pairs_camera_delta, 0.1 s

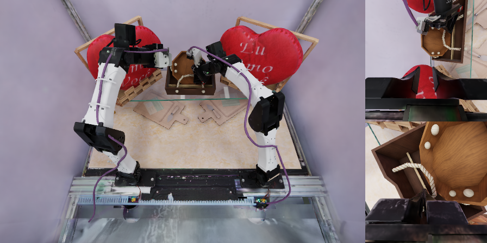R 66 -217 859, -65 0 76, 50 -76 42, 0. L -94 -279 699, 70 -25 67, -1 93 36, 34. Camera 863, -4 -48 -88

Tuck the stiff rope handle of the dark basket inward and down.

R: position x=+4 y=-2 z=+13 rotation rx=+0.6 ry=+0.8 rz=+0.3 | L: grip=+1
